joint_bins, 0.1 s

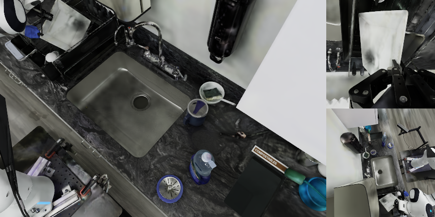R joints 10 6 29 -122 -15 160 35, 533 427 291, 45 30 -84, -29 94 18, 6. Camera 261 -477 955, 34 32 -88, 65 -76 -2

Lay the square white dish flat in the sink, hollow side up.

128 122 129 130 136 121 123 1
